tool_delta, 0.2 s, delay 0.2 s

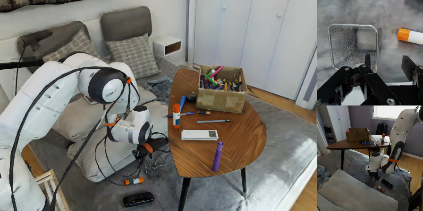R -88 921 781, 3 100 -1, -84 2 -55, 48. Camera 575, -1 58 81, 100 2 0

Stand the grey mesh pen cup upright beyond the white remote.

R502496502500500498499
